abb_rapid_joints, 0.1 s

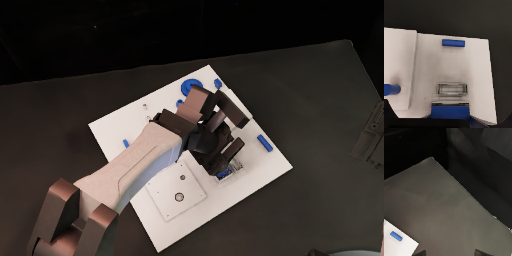R joints -40 49 68 -60 2 1, 163 -391 250, 56 -51 -65, -67 -74 1, 73. L joints -46 122 97 -34 22 18, 307 -136 51, 6 -59 -80, -94 -30 15, 54. Camera -4 -3 809, 47 -12 -87, -25 -97 0
T_ROB_R: MoveAbsJ [-40.0,49.4,68.3,-59.8,1.8,1.0], vmax, fine, tool0;
T_ROB_R: g_MoveTo 73.0;
T_ROB_L: MoveAbsJ [-45.6,122.1,96.5,-34.1,22.1,18.0], vmax, fine, tool0;
T_ROB_L: g_MoveTo 54.2;

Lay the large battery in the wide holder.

T_ROB_R: g_MoveTo 73.6;
T_ROB_L: MoveAbsJ [-47.9,119.4,92.0,-30.2,15.3,18.9], vmax, fine, tool0;
T_ROB_L: g_MoveTo 12.9;
